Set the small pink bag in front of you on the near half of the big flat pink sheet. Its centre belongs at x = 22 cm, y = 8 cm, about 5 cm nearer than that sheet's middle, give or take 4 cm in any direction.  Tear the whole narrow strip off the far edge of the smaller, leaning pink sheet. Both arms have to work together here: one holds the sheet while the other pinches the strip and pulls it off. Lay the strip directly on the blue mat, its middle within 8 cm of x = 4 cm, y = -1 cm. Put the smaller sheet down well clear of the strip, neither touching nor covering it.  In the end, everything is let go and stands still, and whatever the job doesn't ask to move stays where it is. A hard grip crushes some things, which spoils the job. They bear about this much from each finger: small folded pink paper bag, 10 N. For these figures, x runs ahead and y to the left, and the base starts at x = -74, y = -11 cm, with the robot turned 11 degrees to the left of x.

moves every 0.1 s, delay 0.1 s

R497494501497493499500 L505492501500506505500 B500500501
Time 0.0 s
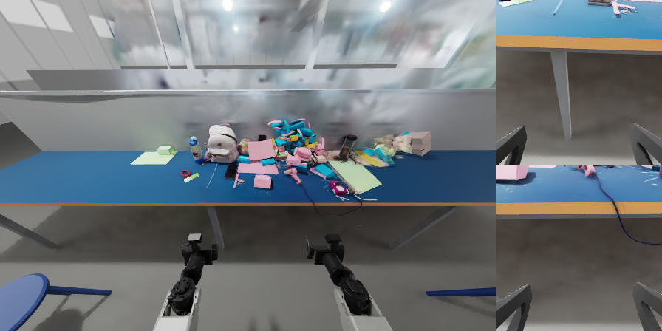C537 R576658324500538593600501500089e570645165 L452658324499538592600499502089e458645165 E500538

R492489501493486499500 L512486501499512510500
R493483503492482498500 L514480502499516513500
R495477505493482497500 L513479502500516514500
R492480504492482498500 L514481502499516513500
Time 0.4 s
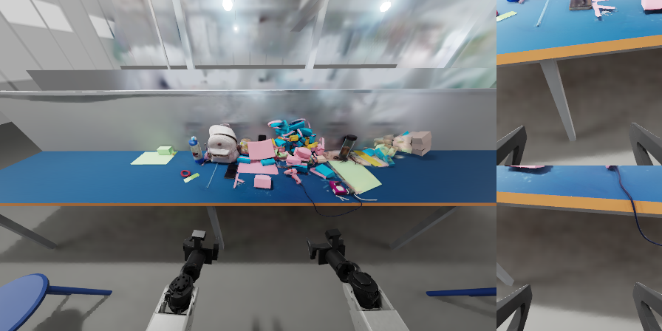C537 R574655324485546587599500517089e581646169 L455652325508539592599510487089e447645167 E500538

R492481504492482498500 L514482501499516513500
R492481504493482498500 L513480502500516513500
R493481504493482497500 L513480502500516514500
R494481503492482497500e563486537 L513481502499515514500
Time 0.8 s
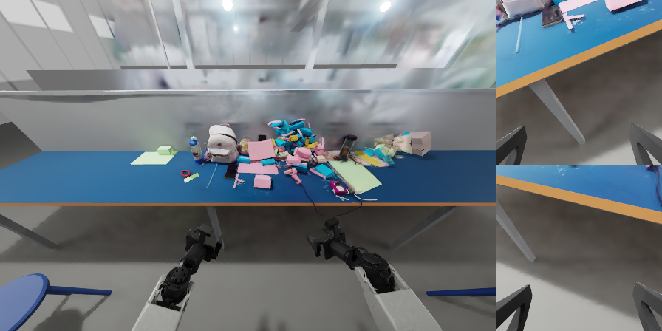C537 R571649325466556575592503540089e601645179 L461644325521542589590527467089e428643173 E500538

R494482503492482497500e565481540 L513480502499515514500
R493482502491480497500e571472545 L512479502500516513500
R491482501490479497500e586455552 L512480502500516513500
R493481502489478497500e592442559 L511481502500515514500
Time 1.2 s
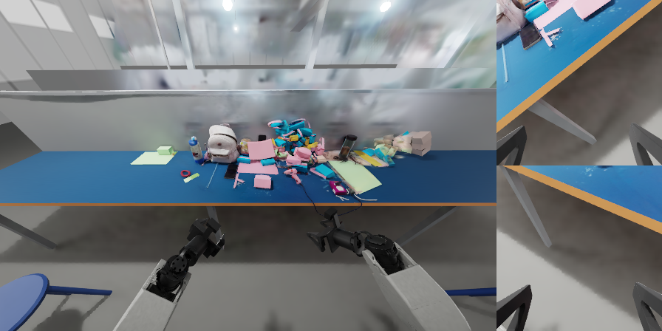C537 R568642327453562563582505556089e620639192 L467636326531547583575541448089e410638184 E500538

R493479501488475497500e595429567 L512481502500515514500
R493476501486473496500e594419575 L511479503500515514500
R495473501485471495500e589411581 L510479503500515514500
R496470501484469495500e582406586 L510478504500515513500e468477543
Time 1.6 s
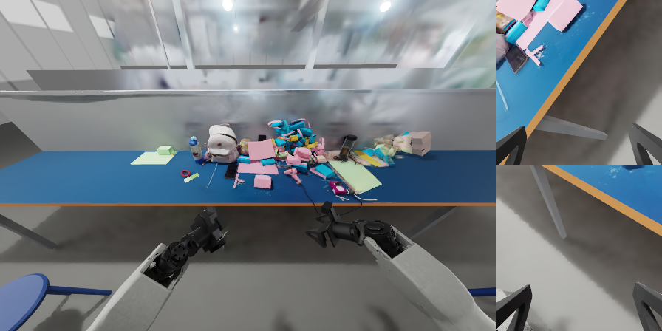C537 R565638327444566550572509569089e637629204 L472629326540554575555552434089e393630199 E500538

R499468502483468494500e573403589 L510478504501515513500e472477544
R502466503482467494500e562404590 L510478505501514513500
R504464503482466493500e551407590 L511479504500515514500
R505462503480464493500e541410591 L511477504501515514500
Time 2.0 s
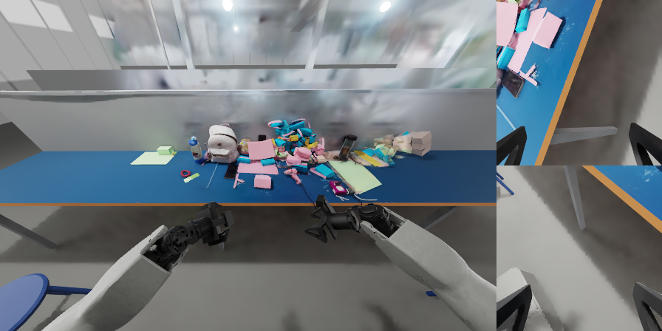C537 R560634328437570532557514581089e650617219 L477622327545561566531558425089e383622215 E500538

R506459503479462493500e533413593 L511475505501516515500e484473550
R508456503478460493500e525416596 L512474505501518516500e489474553
R509452504477458492500e518417599 L514472505501519517500e493474556
R512456504478463492500e515424588 L510478505501514513500e495480543
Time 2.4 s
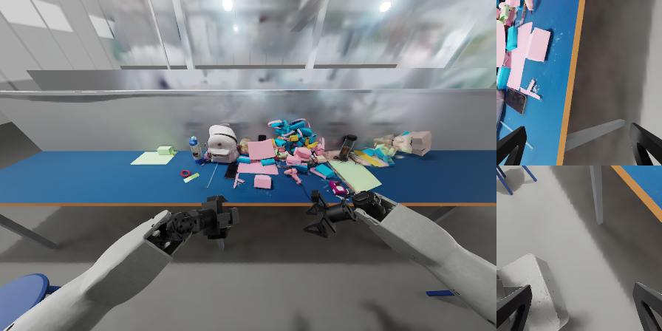C537 R557631328433573517543519588089e654609230 L481616327547567558510561421089e378615228 E500538

R515459503480467492500e513430577 L506483504501510510500e497485531
R518463503482472492500e512436567 L502489504501506506500e498490519
R519466503484476493500e511442557 L499494505
R520469503487480493500e510448548 L498504500
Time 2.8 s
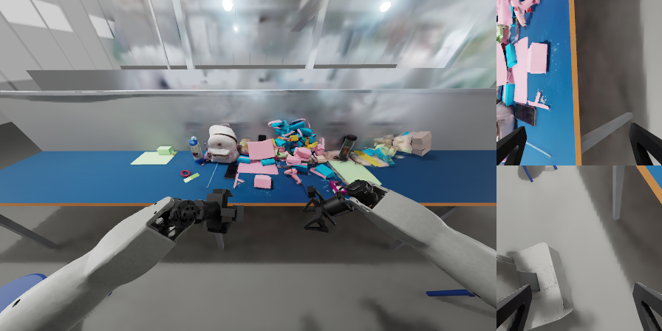C537 R555627328433574502530525592089e655603240 L484609328546570554495563422089e377610238 E500538

R519473503489484494500e508455539 L499505498
R518477503491487495500e507463530 L500505498
R516481503493491496500e506471522 L500504499
R512486503496494497500e504479515 L500503499
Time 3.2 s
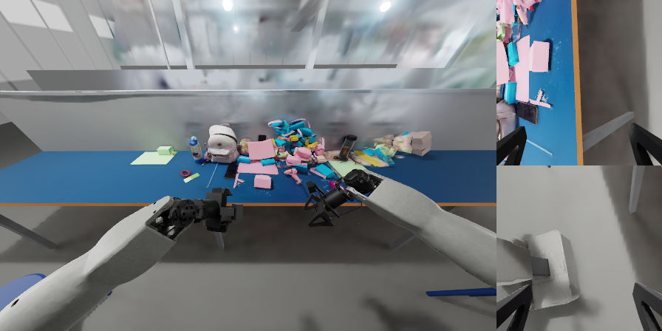C537 R557623328436576488519531593089e656596248 L484609328546570554495563423089e377610238 E500538

R508491503498497498500e503487508 L500502499
R504496501
hold
R500504496
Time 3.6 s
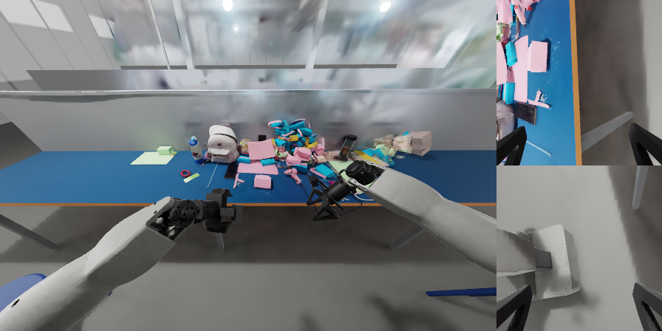C537 R560619330438577485516532593089e657591252 L484610328546571554495563422089e377610238 E500538

R500503496
R500502498
R500501499
hold
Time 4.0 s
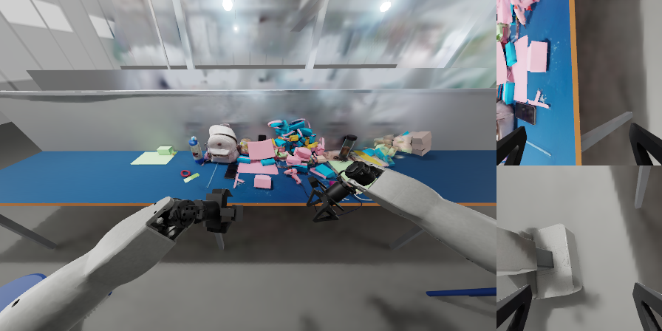C537 R560619329438577483516533593089e657591252 L484610328546571554495562422089e377610238 E500538

hold
B505499500
B510499500
B515498500
B518497500
B519497500
B520496501
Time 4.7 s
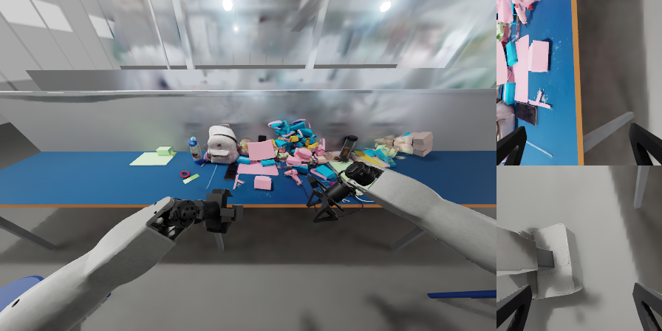C537 R562620330438577483516533593089e660591253 L486611328546571554495562422089e380611238 E500538

B520496500
B520496500
B520496500
B520496500
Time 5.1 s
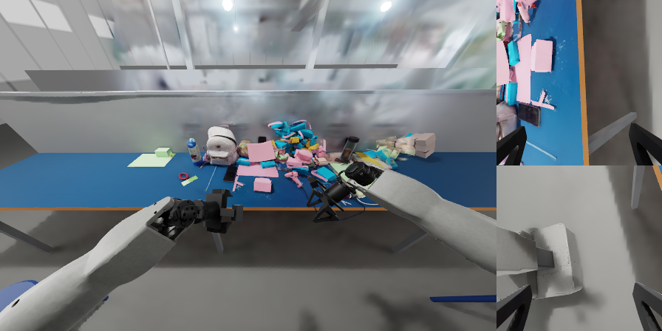C537 R565618329439577483515533593089e664589253 L489608327546571554496562422089e384608236 E500538

B520496500
B520496500
B519496500
B519496500
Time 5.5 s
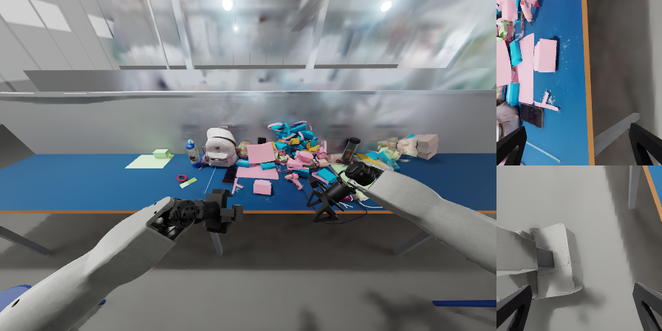C537 R560620331438577483516533593089e658591254 L484610330546571554495562422089e377610240 E500538

B519496501
B520496500
B520496500
B520496500
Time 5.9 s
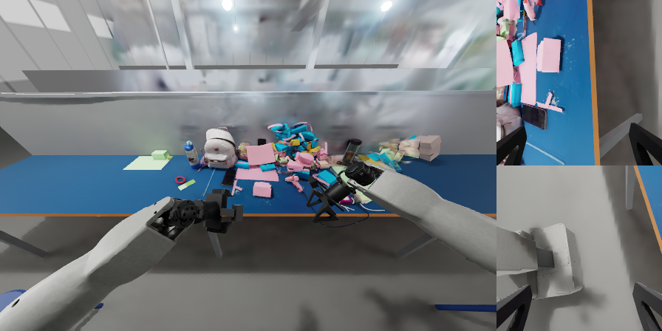C537 R561618327438577483516533593089e659589250 L485609325546571554495562422089e378609235 E500538

B520496500
B520496500
B520496500
B519496500
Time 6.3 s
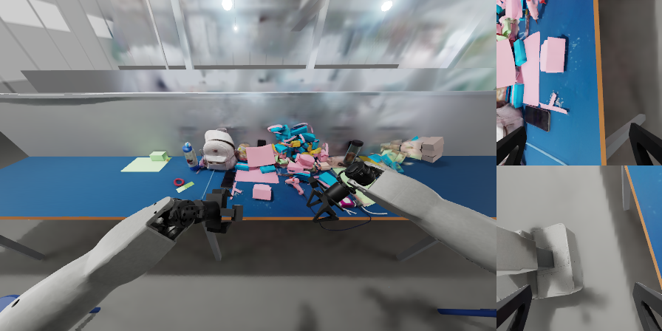C538 R560621330438577484517533593089e657592252 L484612330547571553494562422089e376611241 E500538

B519496500
B519496500
B520496500
B520496500
